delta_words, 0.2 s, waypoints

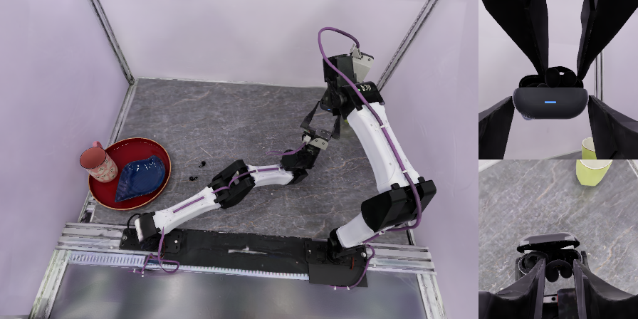R 302 617 566, 40 58 71, 85 5 -53, 25. L 291 657 566, 31 -74 60, 90 2 -44, 68. Camera 919, 1 87 50, 100 -1 0

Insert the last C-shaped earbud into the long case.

R right 8 up 26 away 2 tipaway 7 cw 3 tipleft 1 close 25 L left 5 up 14 near 3 tipaway 1 tipright 2 close 40
